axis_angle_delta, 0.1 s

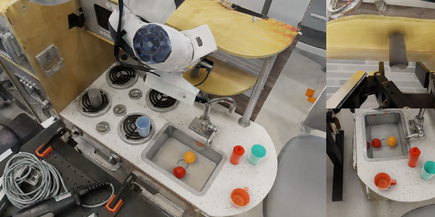R 712 -73 301, 67 10 -74, -15 99 0, 52. Camera 189 -356 896, 46 35 -82, 61 -79 0

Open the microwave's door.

position: -1.2 0.0 0.8; rotation: 0.83 0.08 0.55 0.2; gripper: 5.1
